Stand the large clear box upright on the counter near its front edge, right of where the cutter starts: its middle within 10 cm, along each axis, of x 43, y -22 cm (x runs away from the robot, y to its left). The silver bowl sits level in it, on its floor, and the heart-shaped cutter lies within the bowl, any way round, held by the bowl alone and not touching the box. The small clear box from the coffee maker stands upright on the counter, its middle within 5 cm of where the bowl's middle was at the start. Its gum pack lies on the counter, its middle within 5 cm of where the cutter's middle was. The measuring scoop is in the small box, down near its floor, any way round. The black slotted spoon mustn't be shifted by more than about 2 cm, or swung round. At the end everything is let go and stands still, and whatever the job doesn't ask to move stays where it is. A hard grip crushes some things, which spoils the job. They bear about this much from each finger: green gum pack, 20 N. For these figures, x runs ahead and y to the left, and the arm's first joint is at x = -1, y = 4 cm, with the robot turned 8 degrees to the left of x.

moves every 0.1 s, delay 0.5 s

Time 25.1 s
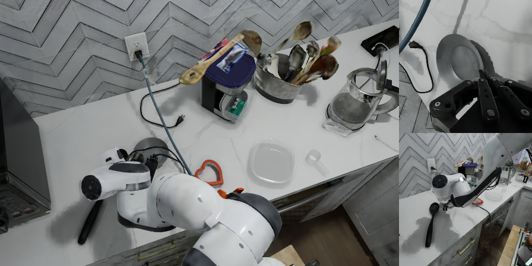C560 R449781376524580554466559427003e518667282

R580457448499507498497
R584459454499508499497
R585461457498508500497
R586464468498509500497
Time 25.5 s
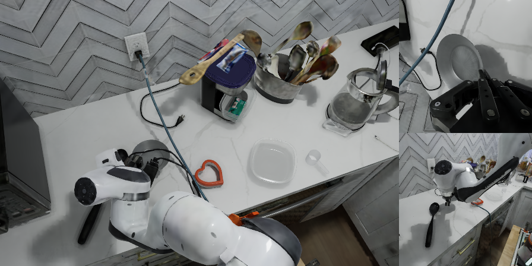C560 R453765365524582552461558428003e525661266

R587467478497509501497
R584475498496510501497
R580483515496511502497
R575493532495512502497
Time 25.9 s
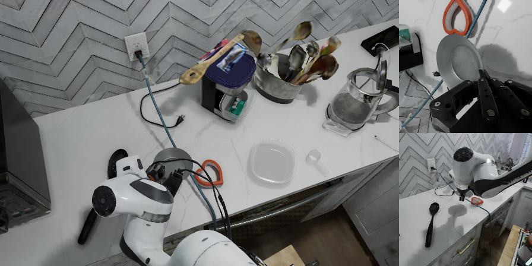C560 R474754353529583548455556431003e537658243

R570501543495512501497
R568509548495511501497
R566513552496511501497
R568519549495511500497
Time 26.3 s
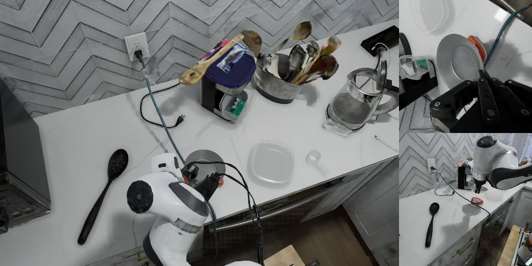C560 R499745349532584543445554436003e548661228

R570523546495511500497
R566525539496510500497
R563525533497508500497
R551521526497506499497
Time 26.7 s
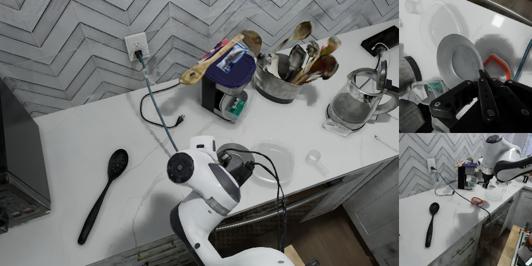C560 R522746359534587535434549443003e548661229

R542516521498504499497
R526507517
R515500515
R508495512499498497497
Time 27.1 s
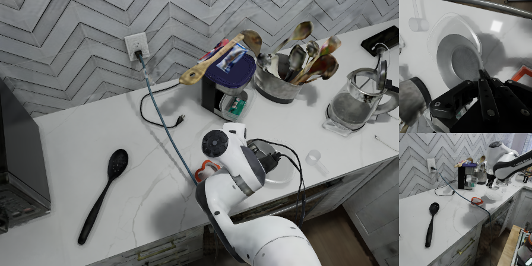C560 R542755368536590526424544451003e545658240

R505493511500497497497
R505493510500497497497
R505493510500497497497
R505495508499498498497
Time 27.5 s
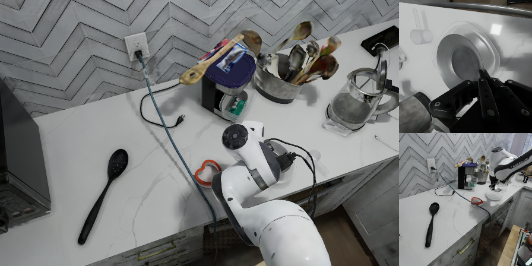C560 R554762372536591521420542456003e544657247

R504497506
R502499503
hold
hold
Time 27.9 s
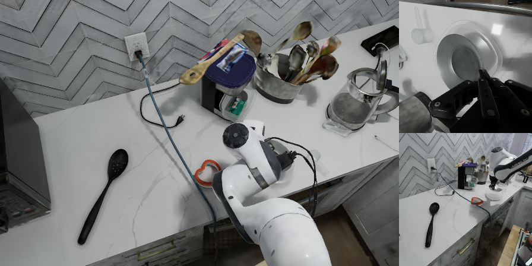C560 R554761373536590522421543456003e544657248

R500500497
R500499497
R500499497
R500499497
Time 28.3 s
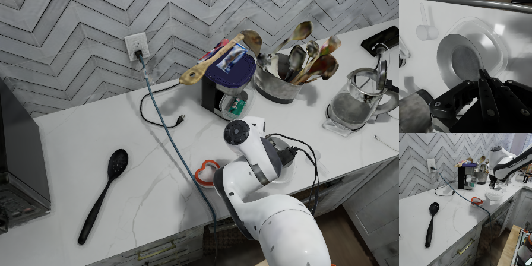C560 R555760375537590522422543454003e544657250

R500499498
R500499498
R499499498
R499499499
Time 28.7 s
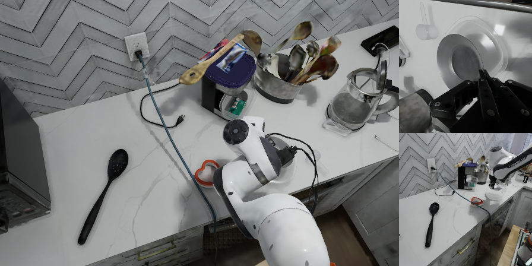C560 R555760375538590522423544454003e543657250

R501505498501498499497
R503512497502497498497
R504525497502496497497
R504537497503495498497
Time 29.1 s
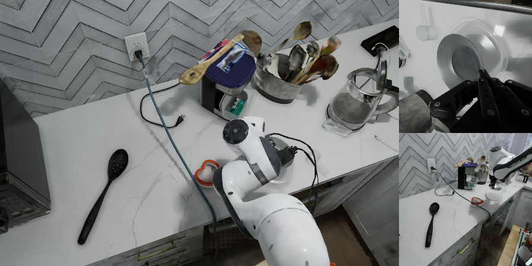C560 R555761375538590521423544454003e543657250

R501542499503497499497
R499542500503498500497
R497535502
R496529503
R496520503503500502497
R496513503503500502497
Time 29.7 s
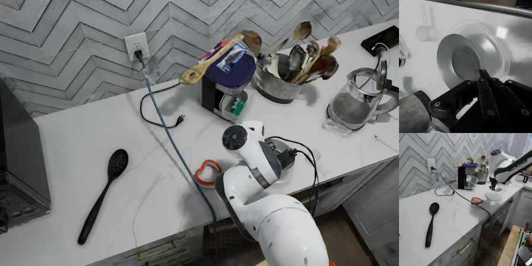C560 R557765374540589523426546451003e543657251

R496509502503500502497
R496506502503500501497
R496506502503500501497
R496506502503500501497
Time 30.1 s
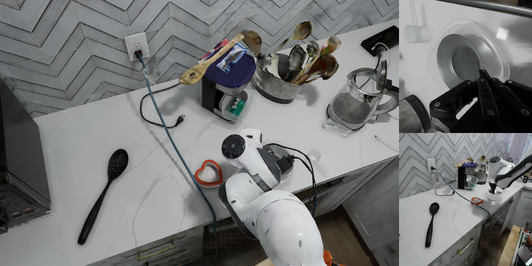C560 R558774373541588523427547450003e542657256

R497506501
R498505500
R499503499
hold
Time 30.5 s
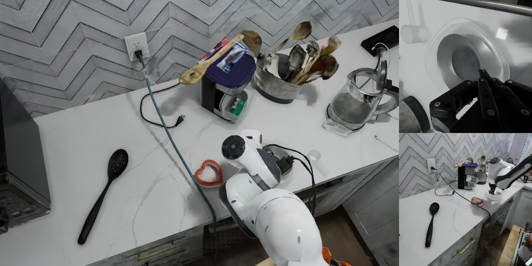C560 R558775374541588523427547451003e542657257

hold
hold
hold
R500499500500500500514
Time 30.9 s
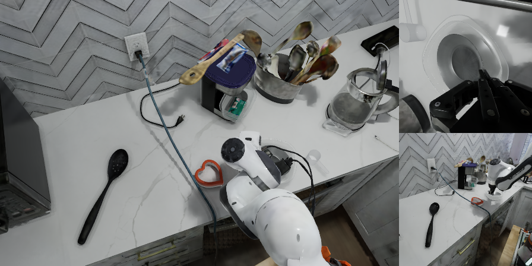C560 R557777374540588525426547452003e542657258

R500499500500500500511
R500499500500500500510
hold
hold
hold
